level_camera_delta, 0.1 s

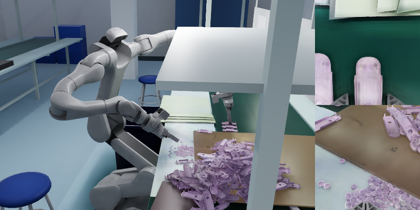R 103 745 1496, 67 64 37, 48 0 -87, 0. L 476 803 1887, 19 98 -2, 9 0 100, 38. Base. Camera 809, 0 34 94, 100 0 0

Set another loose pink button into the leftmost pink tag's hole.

R500500500500500500500 L498501500500500500501 B500500500
